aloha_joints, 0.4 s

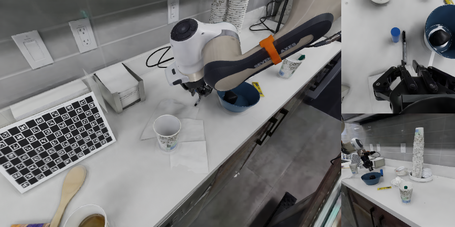R joints 2 31 24 -101 -43 119 -60, 625 157 66, 12 -41 -91, -95 -32 2, 30. Camera 267 607 556, 52 -44 -73, -64 -77 1
[0.030, 0.546, 0.411, -1.765, -0.753, 2.076, -1.053, 0.34]

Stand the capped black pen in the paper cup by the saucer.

[0.035, 0.608, 0.382, -1.764, -0.804, 2.141, -0.995, 0.34]
